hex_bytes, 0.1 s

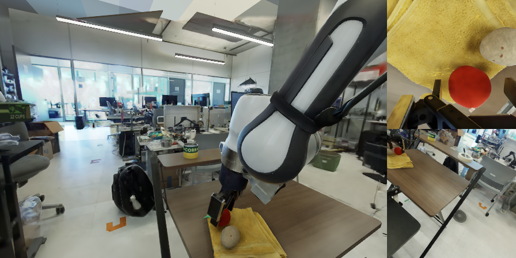R 91 319 398, -15 98 13, -65 0 -76, 80. Camera 372, 0 17 99, 100 -3 0

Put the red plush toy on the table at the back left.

8057FE7FB800800800198
